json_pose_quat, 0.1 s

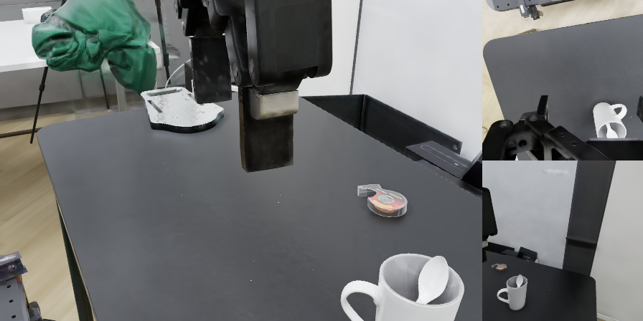R 295 -150 378, 2 -5 -100, 20 98 -4, 88. Camera 187 -351 480, 43 78 -46, 88 -48 0
{"arm": {"position": [0.295, -0.150, 0.378], "rotation": [0.012, 0.099, 0.995, -0.021], "gripper": 0.088}}

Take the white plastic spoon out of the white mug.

{"arm": {"position": [0.305, -0.149, 0.377], "rotation": [0.012, 0.068, 0.997, -0.017]}}
